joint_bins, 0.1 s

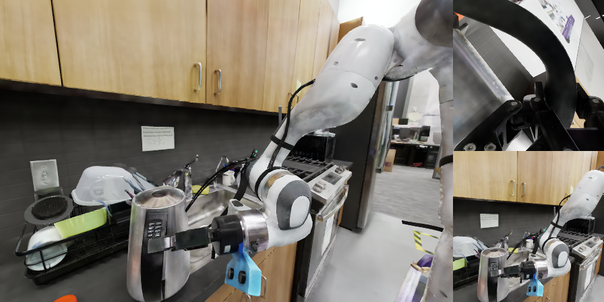R joints -8 12 47 -149 141 111 -134, 363 475 325, 29 96 3, -74 20 64, 35. Camera 60 539 558, 79 -58 -17, -59 -81 3

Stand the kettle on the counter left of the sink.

129 131 127 129 128 128 126 1
